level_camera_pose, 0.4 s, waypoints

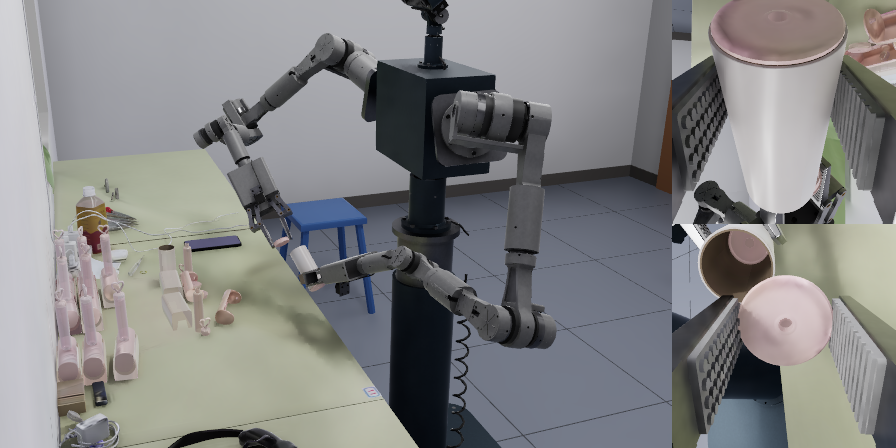R -134 673 1747, 43 73 -53, -90 40 -19, 38. L -54 736 1666, -57 43 70, -78 0 -63, 41. Base. Camera 846, 0 34 94, 100 0 0
R467668687543573447410540481038 L486684667443543570422500437041 B500500500

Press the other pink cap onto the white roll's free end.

R470667687546569444412543480027 L486684667443543570422500437031 B500500499
